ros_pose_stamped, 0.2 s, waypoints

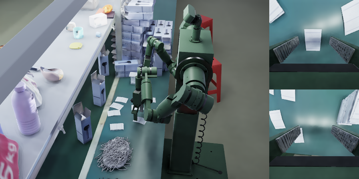R 313 -306 85, 13 5 -99, 8 -100 -4, 85. L 307 14 30, 0 0 -100, -28 -96 1, 85. Camera 118 1552 1304, 11 -82 -56, -99 -14 0
right_pose: {position: {x: 0.3133, y: -0.3058, z: 0.0851}, orientation: {x: -0.997, y: -0.037, z: -0.066, w: 0.021}}
right_gripper: {position: 0.0852}
left_pose: {position: {x: 0.3068, y: 0.0144, z: 0.0300}, orientation: {x: 0.990, y: -0.142, z: 0.000, w: 0.003}}
left_gripper: {position: 0.0852}

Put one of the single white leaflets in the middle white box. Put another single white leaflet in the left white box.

right_pose: {position: {x: 0.2840, y: -0.2344, z: 0.0415}, orientation: {x: -0.998, y: -0.063, z: -0.016, w: 0.007}}
left_pose: {position: {x: 0.3069, y: 0.0146, z: 0.0298}, orientation: {x: 0.990, y: -0.142, z: 0.000, w: 0.003}}
